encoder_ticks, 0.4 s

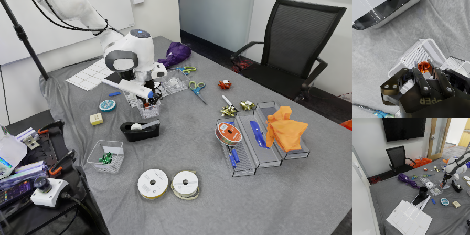R joints -8 33 1 -120 12 151 -45, 560 -48 37, -3 12 -99, -44 89 12, 31. Camera 271 -752 633, 39 63 -67, 81 -58 -7
1960,2423,2062,680,2187,3762,1535,31

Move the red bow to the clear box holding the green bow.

1951,2289,2052,663,2170,3644,1544,32
